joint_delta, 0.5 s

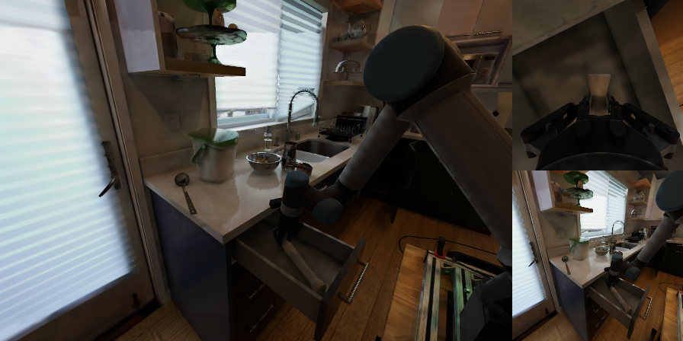R joints -190 -46 115 -167 -92 14, 580 28 -121, 13 -5 -99, -41 -91 0, 31. Camera 238 585 432, 62 -69 -37, -74 -67 2

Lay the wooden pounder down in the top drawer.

R500493502505500500533
